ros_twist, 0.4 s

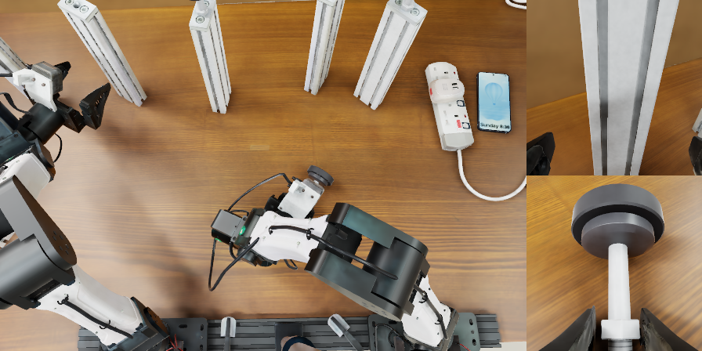R 262 -44 16, 64 -47 -61, -59 -81 1, 27. L 468 372 177, 85 -49 -19, -50 -87 2, 93. Camera 28 32 911, 31 1 -95, -2 -100 -2

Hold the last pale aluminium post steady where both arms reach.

right_twist: {linear: {x: 0.001, y: 0.000, z: 0.002}, angular: {x: -0.01, y: -0.02, z: 0.01}}
right_gripper: {position: 0.050}
left_twist: {linear: {x: 0.000, y: 0.000, z: 0.000}, angular: {x: 0.00, y: 0.00, z: 0.00}}
left_gripper: {position: 0.094}
